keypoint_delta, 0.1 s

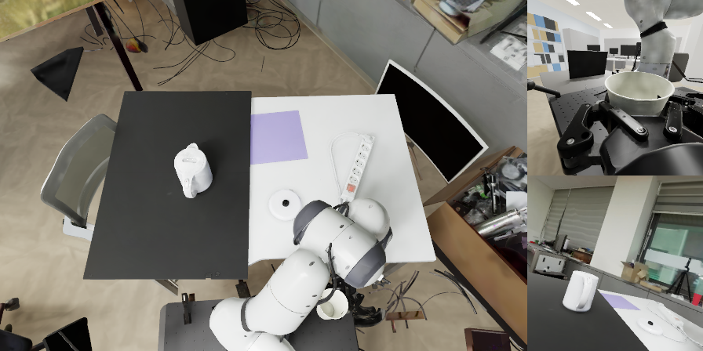R 199 1193 134, -59 3 -81, -81 -1 59, 80. Camera 1359, 0 89 45, 100 0 0

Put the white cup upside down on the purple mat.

R504477527508532503511531491
